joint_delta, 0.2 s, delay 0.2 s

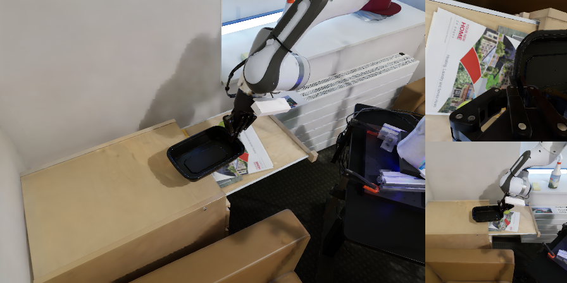R joints 2 28 12 -129 49 167 -4, 558 135 78, 19 30 -93, 51 79 36, 11. Camera 376 780 762, 25 -64 -72, -93 -36 0

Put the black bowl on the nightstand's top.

R687631380707391464772489
